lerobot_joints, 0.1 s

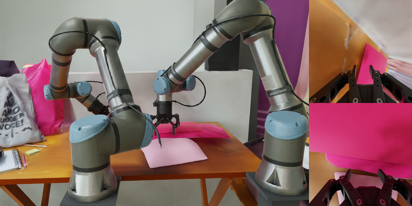R joints -40 -113 -109 -50 93 43, 448 39 38, -3 0 -100, 11 -99 0, 88. L joints -61 -127 -94 -64 47 13, 678 311 46, 19 -70 -69, 30 -63 72, 46. Camera -734 139 447, 98 -4 -20, -4 -100 -1
{"right_j1.pos": -39.9, "right_j2.pos": -113.3, "right_j3.pos": -108.7, "right_j4.pos": -49.8, "right_j5.pos": 92.8, "right_j6.pos": 43.5, "right_grip.pos": 100, "left_j1.pos": -61.4, "left_j2.pos": -127.4, "left_j3.pos": -94.0, "left_j4.pos": -63.8, "left_j5.pos": 46.5, "left_j6.pos": 12.6, "left_grip.pos": 52}

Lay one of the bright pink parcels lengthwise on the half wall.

{"right_j1.pos": -39.1, "right_j2.pos": -112.6, "right_j3.pos": -110.3, "right_j4.pos": -49.0, "right_j5.pos": 92.9, "right_j6.pos": 44.2, "right_grip.pos": 100, "left_j1.pos": -61.4, "left_j2.pos": -127.4, "left_j3.pos": -94.0, "left_j4.pos": -63.8, "left_j5.pos": 46.5, "left_j6.pos": 12.6, "left_grip.pos": 51}
